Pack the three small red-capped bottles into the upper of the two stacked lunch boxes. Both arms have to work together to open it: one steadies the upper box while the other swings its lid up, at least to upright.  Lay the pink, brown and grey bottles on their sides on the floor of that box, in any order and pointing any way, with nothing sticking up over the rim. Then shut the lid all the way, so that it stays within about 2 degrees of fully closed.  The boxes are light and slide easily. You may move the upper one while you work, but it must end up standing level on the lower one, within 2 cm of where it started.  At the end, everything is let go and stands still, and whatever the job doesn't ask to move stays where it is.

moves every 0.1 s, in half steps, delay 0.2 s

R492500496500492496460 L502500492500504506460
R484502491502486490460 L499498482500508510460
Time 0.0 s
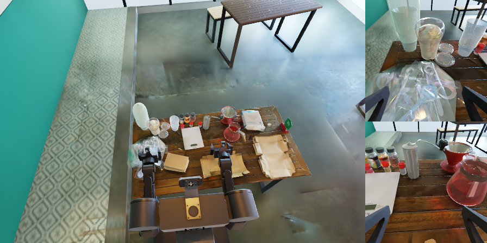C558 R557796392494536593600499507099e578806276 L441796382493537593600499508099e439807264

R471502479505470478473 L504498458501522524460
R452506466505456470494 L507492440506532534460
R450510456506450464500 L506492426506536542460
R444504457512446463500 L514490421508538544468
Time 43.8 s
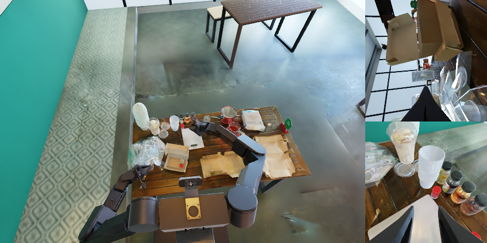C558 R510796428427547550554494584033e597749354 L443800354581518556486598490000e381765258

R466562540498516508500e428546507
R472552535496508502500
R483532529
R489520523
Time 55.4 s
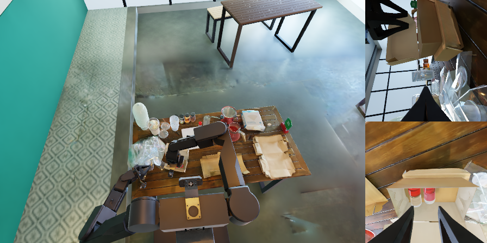C558 R485789356505599509404503528033e545707368 L443800354581518556486598490000e381765258

R505378552475552523500
R522396577479560529500
R559442595481560531500
R577474606488552533500
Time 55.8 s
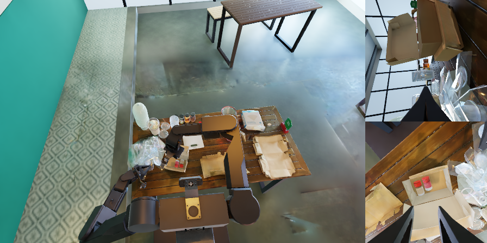C558 R485766359489598486419500559033e559694366 L443800354581518556486598490000e381765258

R585496606490550533500e646566487
R589512602490550533500
R583516600494550534500
R583512606500554534500
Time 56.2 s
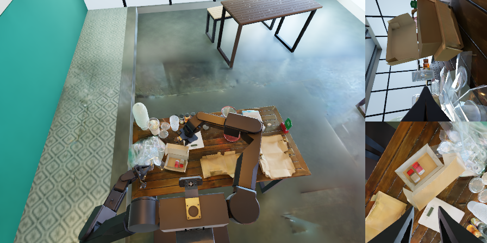C558 R502764379462591485446491584033e587701363 L443800354581518556486598490000e381765258

R571522601502562532500
R563536593501566530500
R546550574501564528500
R533556564501564524500
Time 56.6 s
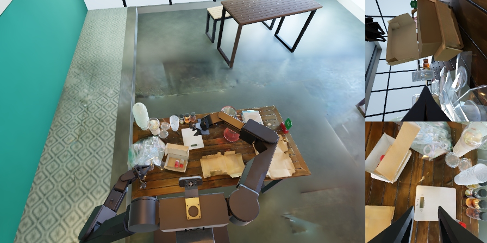C558 R516769401439579509492482598033e606715356 L443800354581518556486598490000e381765258

R516560547501560524500
R504560542501558524500e509590482
R498564536501558524500e495600484
R492566538503562526500
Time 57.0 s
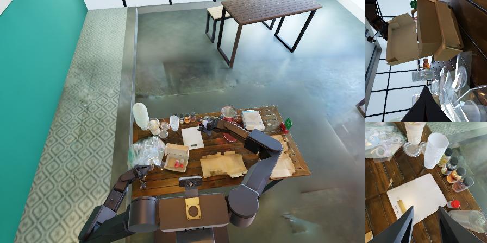C558 R524782416440568542544484588033e612730351 L443800354581518556486598490000e381765258

R478564535505558524500
R462560532507554526500
R466560538511554525500
R480568545511558521500
